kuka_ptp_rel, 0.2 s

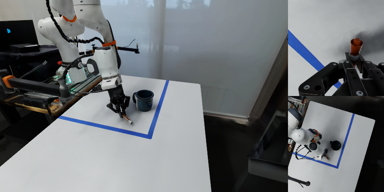R joints -25 31 -2 -146 -1 194 5, 448 -227 26, 26 -14 -95, 50 86 1, 17. Camera 727 -770 517, -24 81 -53, 96 28 0

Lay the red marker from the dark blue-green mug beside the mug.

PTP_REL {A1 0.00, A2 0.19, A3 -0.01, A4 -0.12, A5 0.00, A6 0.31, A7 0.00}
GRIP(0.0)
